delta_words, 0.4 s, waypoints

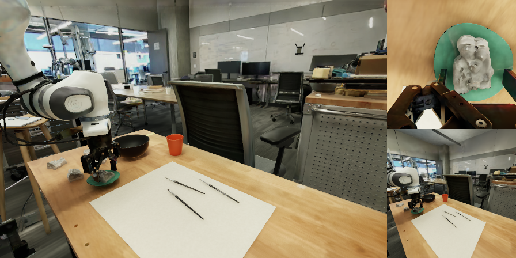R -314 354 589, -1 100 0, 37 1 93, 69. Camera 387, -1 31 95, 100 2 0

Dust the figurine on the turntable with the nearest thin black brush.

R left 2 up 63 near 1 tipaway 0 close 1
